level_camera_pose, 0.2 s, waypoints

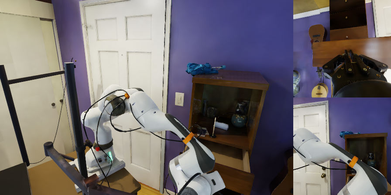R 327 637 649, 54 44 72, -79 -2 61, 14. Camera 184, 0 31 95, 100 0 0
R582659412554544572421498561014

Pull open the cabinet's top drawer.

R578659405552542574419499558000
